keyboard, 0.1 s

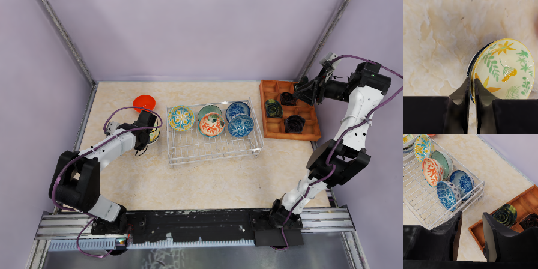R 357 587 530, -76 32 57, 61 2 79, 30. L -262 843 462, -48 76 44, 27 -34 90, 4. Camera 924, 2 86 51, 100 -2 0

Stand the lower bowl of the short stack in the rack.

L> r11 s1 x4
